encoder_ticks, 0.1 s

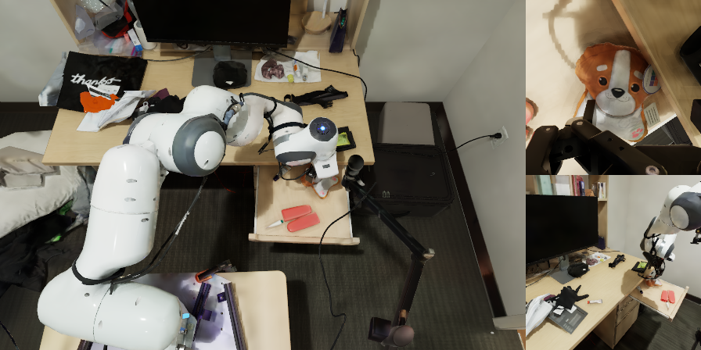R joints -14 58 -32 -97 62 151 42, 489 -493 23, 19 -14 -97, 80 -56 23, 88. Camera -67 -272 1080, 45 -2 -89, -4 -100 0
1889,2702,1682,943,2749,3770,2528,88

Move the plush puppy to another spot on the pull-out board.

1897,2670,1695,877,2806,3831,2520,88
